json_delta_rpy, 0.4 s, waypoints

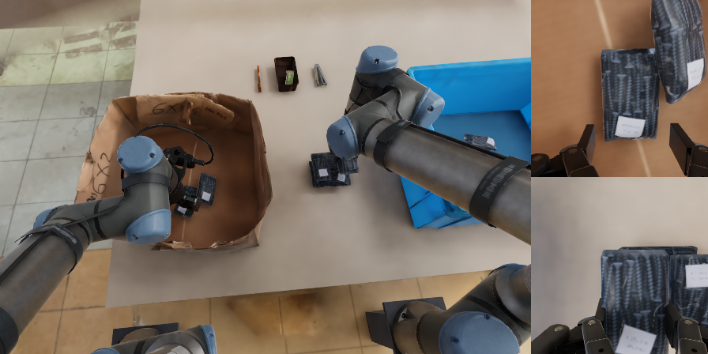R 471 -223 99, -25 0 -97, 1 100 0, 47. L 380 259 52, -1 -1 -100, -36 -93 1, 65. Camera 119 55 835, 39 -5 -92, -9 -100 2

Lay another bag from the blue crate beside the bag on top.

{"right": {"position": {"x": -0.3, "y": -0.3, "z": -24.2}, "rotation": {"roll": -0.1, "pitch": 0.0, "yaw": 0.0}, "grip": 0.08}, "left": {"position": {"x": 1.3, "y": -1.6, "z": -26.9}, "rotation": {"roll": -0.8, "pitch": 0.7, "yaw": 0.0}}}
